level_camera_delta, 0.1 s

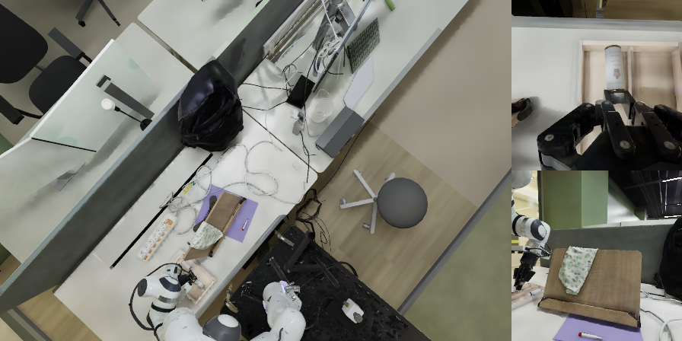R -359 1225 -544, 40 87 -29, -64 4 -76, 22. Camera 1295, 0 100 7, 100 0 0

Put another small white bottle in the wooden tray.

R505516504497500503479
